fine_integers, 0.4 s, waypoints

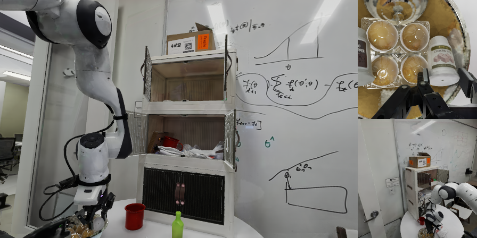R 503 126 86, 33 24 -91, 93 -25 27, 44. Camera 3 -410 423, 91 41 8, 41 -91 4
50254,12590,8645,23819,19084,6617,4353

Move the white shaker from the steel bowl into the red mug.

48637,11111,15711,22936,20245,6502,359
